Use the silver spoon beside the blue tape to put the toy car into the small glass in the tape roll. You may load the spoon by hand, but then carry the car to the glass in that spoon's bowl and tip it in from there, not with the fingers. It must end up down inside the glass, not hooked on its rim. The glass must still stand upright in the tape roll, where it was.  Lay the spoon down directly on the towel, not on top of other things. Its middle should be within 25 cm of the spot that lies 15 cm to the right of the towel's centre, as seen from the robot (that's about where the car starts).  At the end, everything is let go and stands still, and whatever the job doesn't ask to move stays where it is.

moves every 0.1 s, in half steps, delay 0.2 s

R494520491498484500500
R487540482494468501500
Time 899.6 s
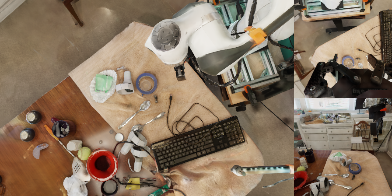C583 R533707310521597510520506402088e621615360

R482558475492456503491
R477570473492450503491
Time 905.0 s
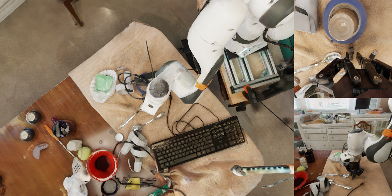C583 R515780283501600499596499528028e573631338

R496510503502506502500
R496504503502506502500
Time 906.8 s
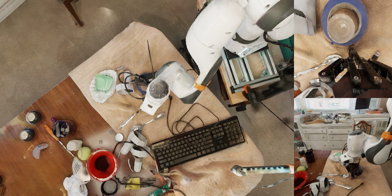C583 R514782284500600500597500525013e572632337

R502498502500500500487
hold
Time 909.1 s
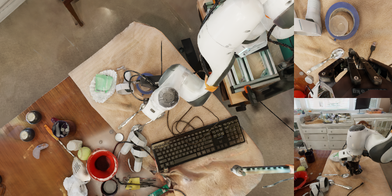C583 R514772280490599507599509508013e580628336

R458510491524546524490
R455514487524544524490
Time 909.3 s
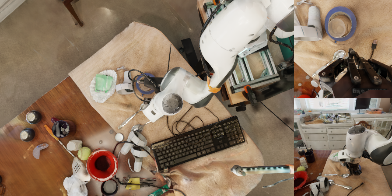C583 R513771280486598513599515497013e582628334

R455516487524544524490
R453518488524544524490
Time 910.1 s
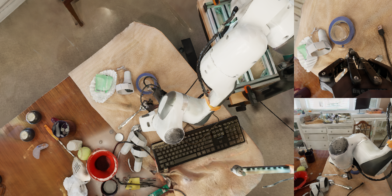C583 R506770277476588541581541459013e581635320

R463538488519528517490
R468542489516520512490
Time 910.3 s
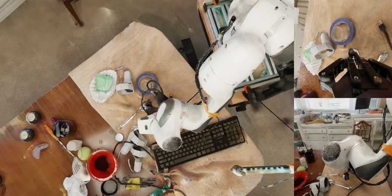C583 R504770277476584548574548452013e580639316

R475536494512514508490
R481532497509510505490
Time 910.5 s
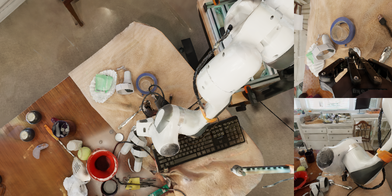C583 R502772276475581553567554449013e579643312

R488530498508506501490
R490530500508504501490
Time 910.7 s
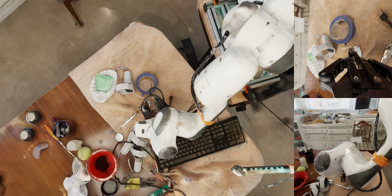C583 R501774275475580554565555448013e578645310

R492532499506502499490
R494528499506502499490
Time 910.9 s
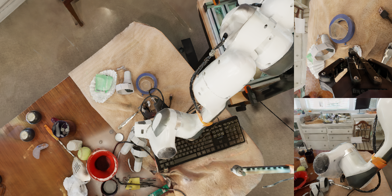C583 R500775275475580555564556447013e578647309

R494524499506502499490
R494520499
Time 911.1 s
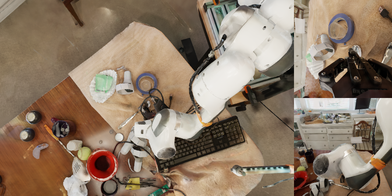C583 R500776275476580555564556448013e577647309

R494516499
R494516499
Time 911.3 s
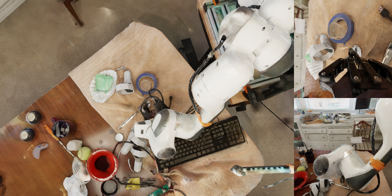C583 R500777275476580555564556448013e577648308

R494516499
R494514501
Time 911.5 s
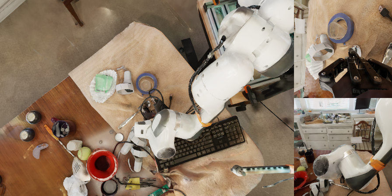C583 R500777275476580555564556448013e577648308

R496512501
R498506500
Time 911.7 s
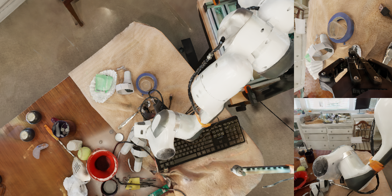C583 R500778275476579556564557448013e577649308

hold
R502496500
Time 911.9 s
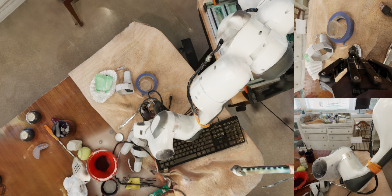C583 R499779275476578557564557448013e576650307

R504496499
R504496501
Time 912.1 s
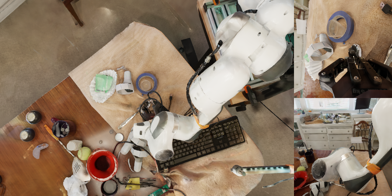C583 R499779275476578557564557449013e576651306

R504498501
R503498504
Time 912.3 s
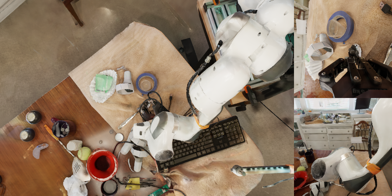C583 R499779275476578557564557448013e576651306

R503498504
R503496504
R502498502
R502498502
R502498502500500498515
R502498502500500500515
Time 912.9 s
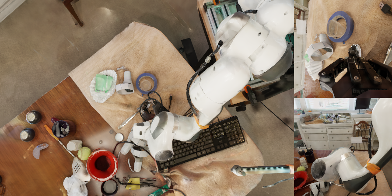C583 R499779275476578557564557448013e576651306

R502496502500498500515
R502496502500498500507
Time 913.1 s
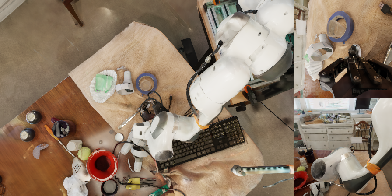C583 R499779275476578557563557448017e576651306

R502498502
hold
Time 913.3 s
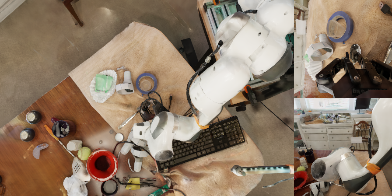C583 R499779275476578557563557448028e576651306

hold
hold
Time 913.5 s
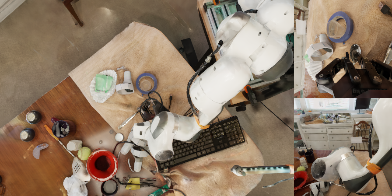C583 R500779275476578557564557448028e576651307

hold
hold
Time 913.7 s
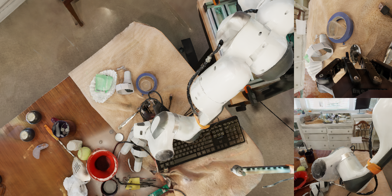C583 R500779275476578557564557448028e576650307

hold
R500484488
R504468475
R495472468490504489500
R485478468484510476500
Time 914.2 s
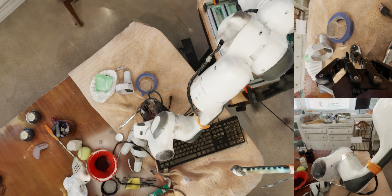C583 R500778275476578557564557448028e577650307

R475492472476516465500
R463504474471518460500
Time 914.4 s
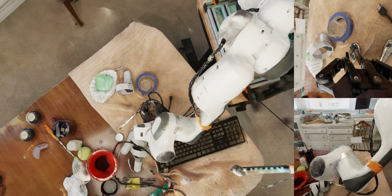C583 R500776273477580555565555447028e577649307

R459512472471518458500
R458520468471518458500
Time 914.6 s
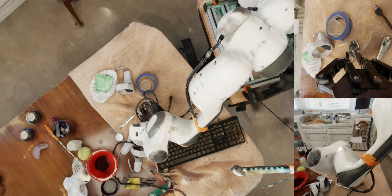C583 R499774271485585551567546442028e575649309

R461526462471518458500
R462530456468518457500
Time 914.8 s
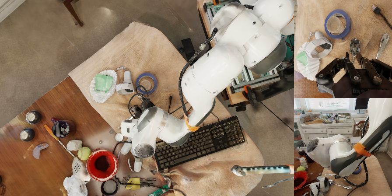C583 R495773271499590543569532435028e569650313

R462536456471516458500
R463536458473516462500
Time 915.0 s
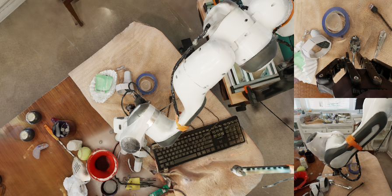C583 R493773270506592538569524432028e566653314

R470534464479512471500
R478538467487508482500
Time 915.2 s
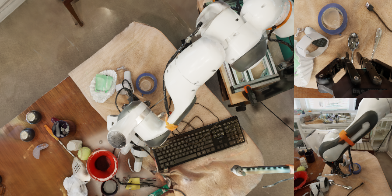C583 R491775268519593530568510427028e560658316

R485536472492506489500
R491534473495504493500
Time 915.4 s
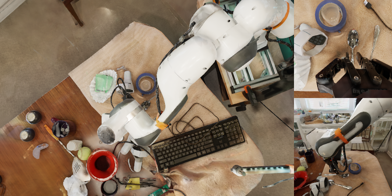C583 R489776267523594527567505426028e558661317

R494532477495504493500
R491530481497504492500
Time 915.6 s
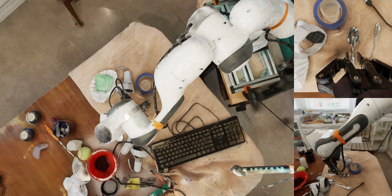C583 R488778266524594526567503426028e556664316

R489530484497504494500
R491526485497504494500
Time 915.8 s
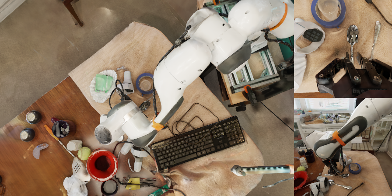C583 R488780265525594526567503426028e556666316

R494522487497504494500
R496516488497504494500
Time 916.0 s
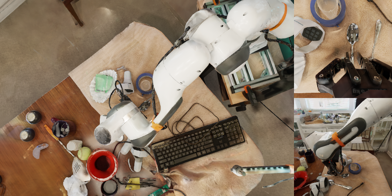C583 R488780264525594526567503426028e556667315

R496512490497504494500
R496512490497504494500
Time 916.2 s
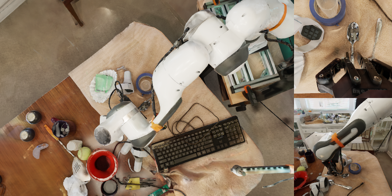C583 R487781264525594525567503426028e555668315

R496512490497504494500
R496512490497504494500
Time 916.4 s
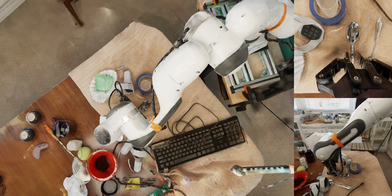C583 R487781264525593525567502426028e555668315

R495508493
R493504495
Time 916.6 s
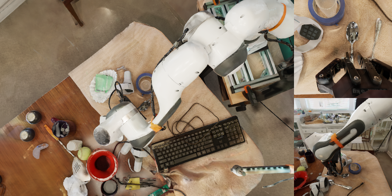C583 R488782264526593525567501425028e555669315

R495500497
hold
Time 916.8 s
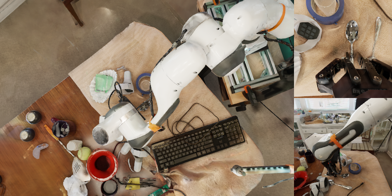C583 R487783263528593524566500425028e554671315

hold
R504496501
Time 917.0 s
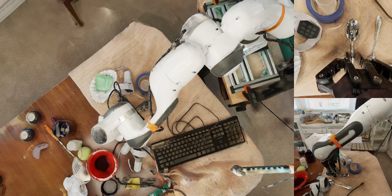C583 R487783263528593524565500424028e553672315

R502498502
R503498504
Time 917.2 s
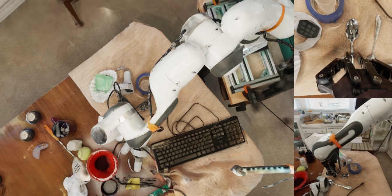C583 R487783263528593524566499424028e553672315

R503498504
R503498504
R503498504
R503498504
R503498504500500502472
R503498504500500502472
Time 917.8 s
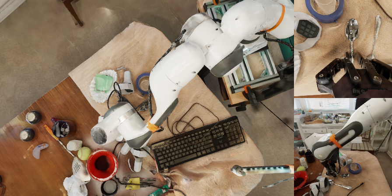C583 R487783263528593523566499424028e553672315

R503498504500500502475
R503500504500500502485
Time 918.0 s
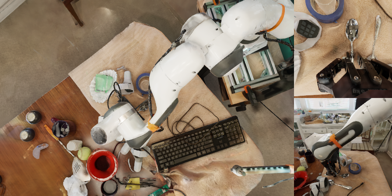C583 R487783263528593524566499424020e553672315

R502500502500500502490
R500500500500500502490
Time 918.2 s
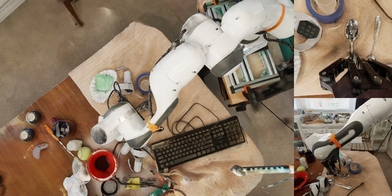C583 R487783263528593524566499424010e553672315

R498500498500500502490
hold
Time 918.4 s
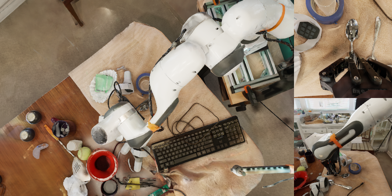C583 R487783263528593524566499425010e554671315

R496500499
R496500499
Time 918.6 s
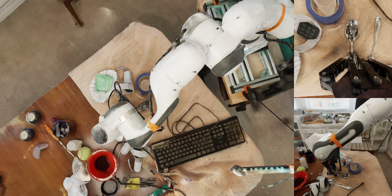C583 R487783263528593524566499425010e554671315

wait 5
R498482500497500505490
R498462500493500507490
R506432497484494513490
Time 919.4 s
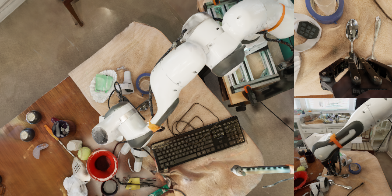C583 R487783263527593524566500425010e554671315

R516408497478486516490
R530386499471478519490
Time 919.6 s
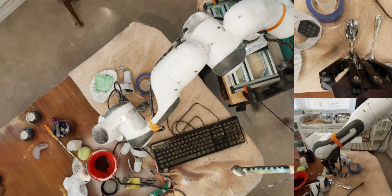C583 R486781262525595522566500425010e555668316

R543376501469472519490
R554390509468466515490
